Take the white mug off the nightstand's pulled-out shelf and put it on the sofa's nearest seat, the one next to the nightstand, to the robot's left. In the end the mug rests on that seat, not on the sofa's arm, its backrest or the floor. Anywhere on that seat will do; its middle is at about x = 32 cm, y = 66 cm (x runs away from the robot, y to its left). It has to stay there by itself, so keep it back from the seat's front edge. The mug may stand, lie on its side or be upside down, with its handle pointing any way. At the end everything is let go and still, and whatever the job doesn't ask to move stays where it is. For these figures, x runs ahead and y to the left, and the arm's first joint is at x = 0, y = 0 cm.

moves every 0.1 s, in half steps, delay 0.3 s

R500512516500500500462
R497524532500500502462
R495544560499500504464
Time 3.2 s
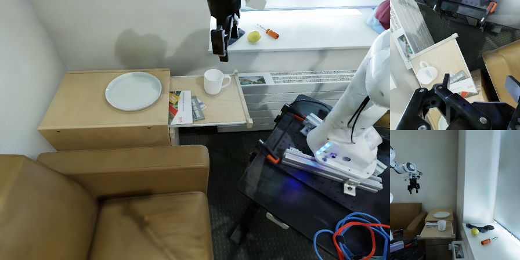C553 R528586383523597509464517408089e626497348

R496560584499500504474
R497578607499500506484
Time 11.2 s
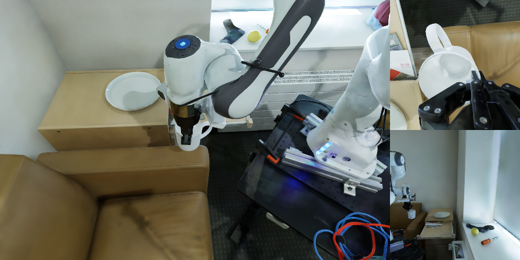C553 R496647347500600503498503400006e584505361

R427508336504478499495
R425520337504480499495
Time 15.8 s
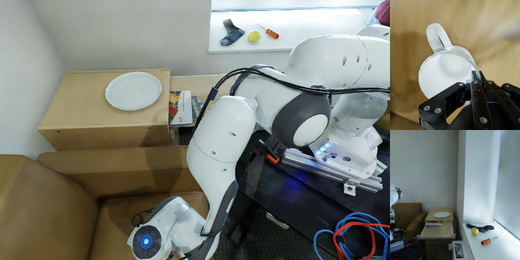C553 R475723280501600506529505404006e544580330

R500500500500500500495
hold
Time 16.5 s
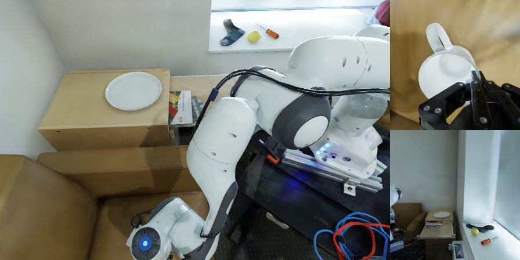C553 R475723280501600507529506405006e545580329

R506506499500500498523
R510492501500500498513
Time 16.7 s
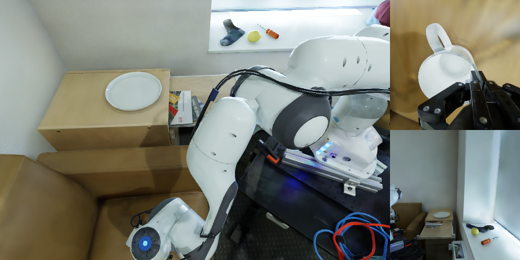C553 R474723280501600507529506405012e545580329

R508476503
R506442503
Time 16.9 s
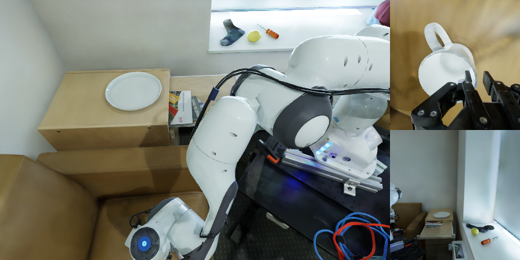C553 R474722280500600507530507405031e545580329

R504414503
R505394505
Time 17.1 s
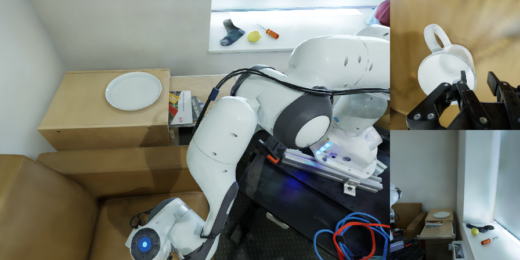C553 R474722280500600507530507405041e545579329

R509384507
R513398506499504496500
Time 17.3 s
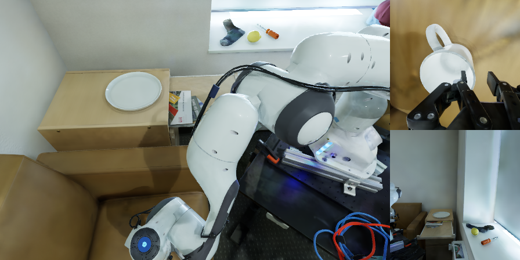C553 R474718280500600507531507405040e545576329

R518416505497504495500
R518448501497504495500
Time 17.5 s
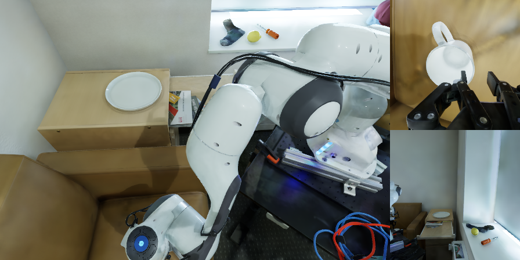C553 R473711279499600508531508405040e545570329

R518476499495504495500
R515494496495504495500
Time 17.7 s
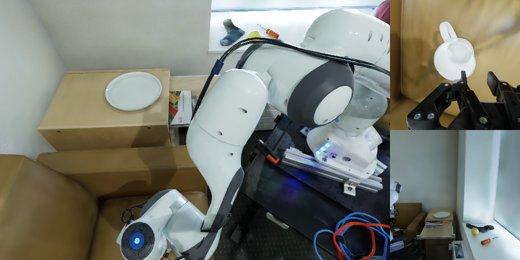C553 R472703280499600509531509405040e546563330

R511502494494504497500
R507502493494504497500
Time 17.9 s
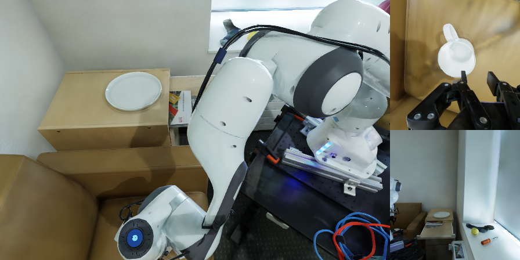C553 R473698281499600509531509405040e546559331

R503500490494504497500
R501500492494504499500
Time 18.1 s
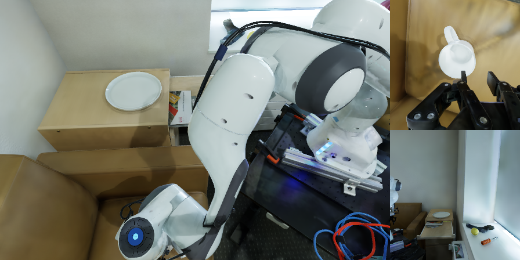C553 R474698281500600509531509405040e546558331

R499500494
R499502496
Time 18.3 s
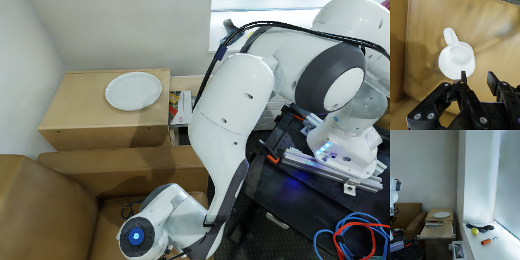C553 R475698281501600509531508405040e546558331

R499504496
R499504496
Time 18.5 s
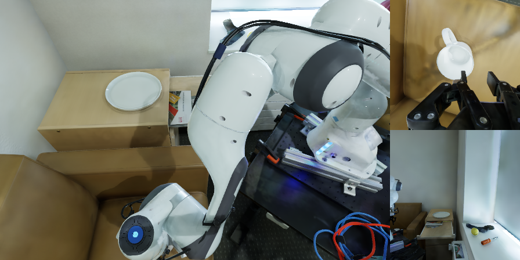C553 R475698281501600508530507405040e546558332

R498504498
R498504498
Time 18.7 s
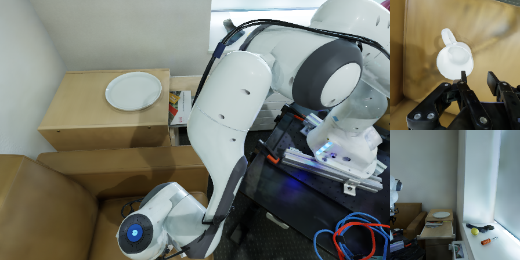C553 R475698281502600507529506405040e546558333

R496504497
R496504499
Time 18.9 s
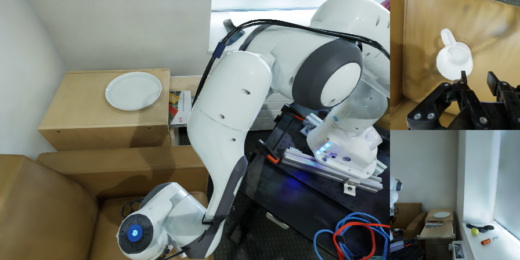C553 R475698280502600507529506404040e546558333

R496504499
R498504500
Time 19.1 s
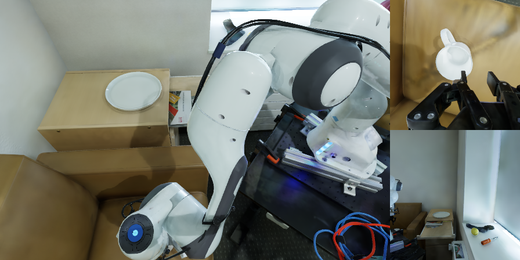C553 R475698280502600506529506404040e546558333

R498504502
R498504502
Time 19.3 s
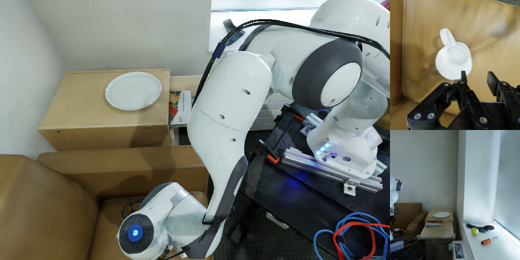C553 R475698280501600506529505404040e546558333

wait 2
R496500501
R496500501
R496500501
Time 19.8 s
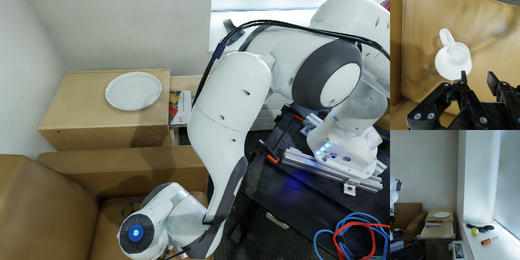C553 R475698280501600506529505404040e546558333

R496500501
hold
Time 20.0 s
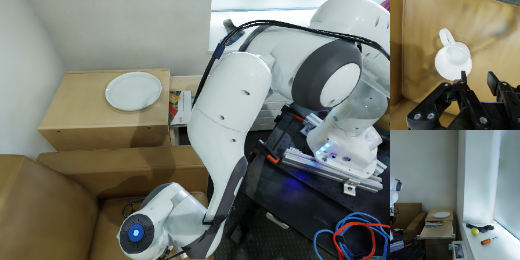C553 R475698280501600506529505404040e546558333

hold
hold
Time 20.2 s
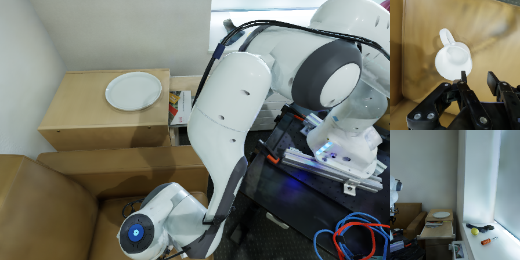C553 R475698280501600506529505404040e546558333

hold
hold
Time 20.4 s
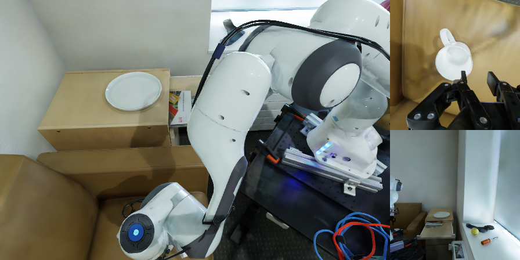C553 R475698280501600506529505404040e546558333

hold
hold
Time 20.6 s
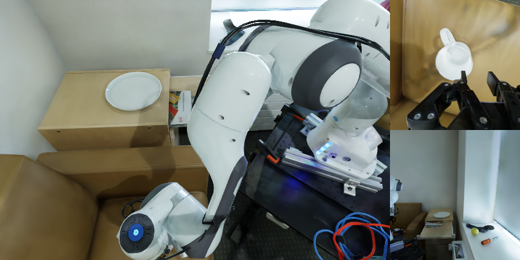C553 R475698280501600506529505404040e546558333

hold
hold
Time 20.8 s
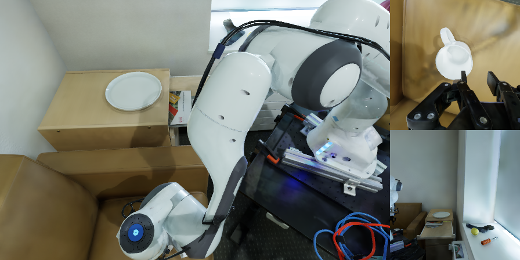C553 R475698280501600506529506404040e546558333

done
